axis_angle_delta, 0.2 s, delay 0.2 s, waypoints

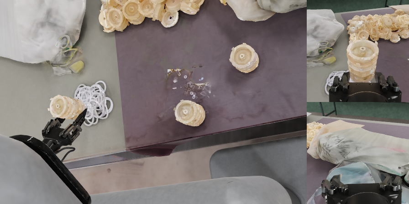R 293 -454 224, 75 29 -59, 35 -94 -2, 88. L 339 409 107, 78 -27 -57, -32 -95 0, 56. Camera 79 -221 848, 26 44 -86, -12 -87 -48

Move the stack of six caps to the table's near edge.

right gripper: 8.8
left position: -0.9 2.2 -1.3; rotation: -0.43 0.61 0.67 0.6; gripper: 5.3
